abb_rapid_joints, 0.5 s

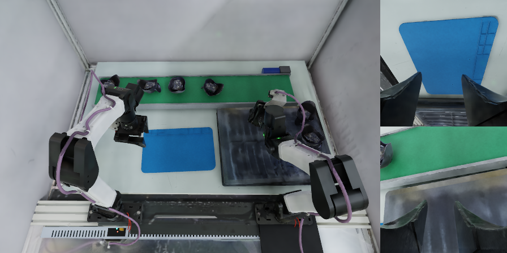R joints 14 78 29 26 11 19, 379 -236 120, 93 2 -37, -6 -97 -23, 37. L joints -15 92 72 -74 -3 -102, 257 211 122, -3 5 -100, 100 -5 -4, 56. Camera -173 9 950, 50 2 -86, 1 -100 -2
T_ROB_R: MoveAbsJ [13.7,77.8,29.5,25.9,11.5,18.7], vmax, fine, tool0;
T_ROB_R: g_MoveTo 36.8;
T_ROB_L: MoveAbsJ [-14.7,91.9,72.3,-73.9,-3.0,-101.7], vmax, fine, tool0;
T_ROB_L: g_MoveTo 55.9;

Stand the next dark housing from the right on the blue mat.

T_ROB_R: MoveAbsJ [25.8,92.9,46.4,25.8,30.6,30.4], vmax, fine, tool0;
T_ROB_R: g_MoveTo 35.8;
T_ROB_L: g_MoveTo 56.1;
